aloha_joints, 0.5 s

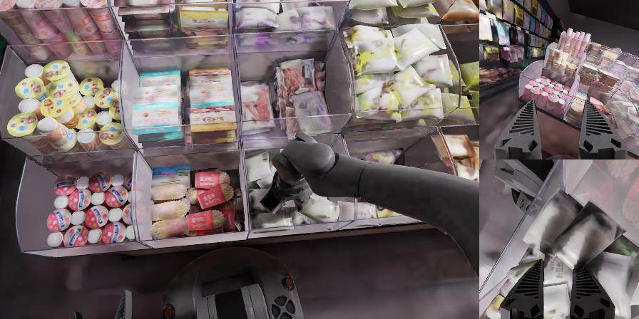R joints 45 -27 -145 -90 29 -12 56, 387 -241 105, 0 -16 -99, 86 51 -9, 73. L joints 140 -18 -10 -167 -17 30 -11, 214 271 231, 93 2 -35, 14 -94 30, 119. Base. Camera 196 -15 948, 38 -12 -92, -22 -97 3
[2.452, -0.312, -0.183, -2.914, -0.300, 0.527, -0.189, 0.99, 0.778, -0.479, -2.535, -1.563, 0.500, -0.210, 0.980, 0.61, 0.000, 0.000, 0.000]

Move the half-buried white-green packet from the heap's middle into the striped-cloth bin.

[2.452, -0.312, -0.183, -2.914, -0.300, 0.527, -0.189, 0.99, 0.859, -0.508, -2.541, -1.605, 0.501, -0.193, 1.026, 0.57, 0.000, 0.000, 0.001]
